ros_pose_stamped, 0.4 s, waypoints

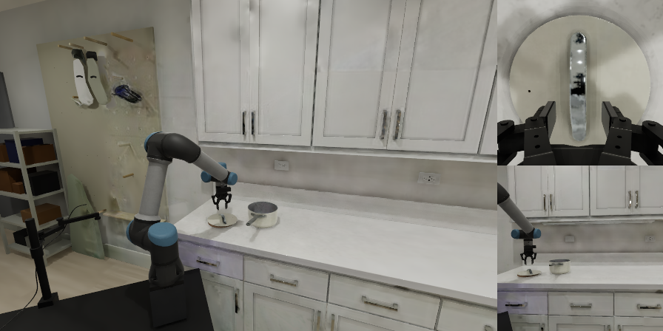R 366 446 105, 0 0 -100, -100 2 0, 44. Camera 34 -975 724, 34 91 -22, 94 -34 0
pose: {position: {x: 0.3657, y: 0.4464, z: 0.1047}, orientation: {x: -0.700, y: 0.714, z: -0.002, w: 0.000}}
gripper: {position: 0.0441}

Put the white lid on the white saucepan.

pose: {position: {x: 0.3657, y: 0.4465, z: 0.0563}, orientation: {x: -0.699, y: 0.715, z: -0.002, w: -0.001}}
gripper: {position: 0.0444}
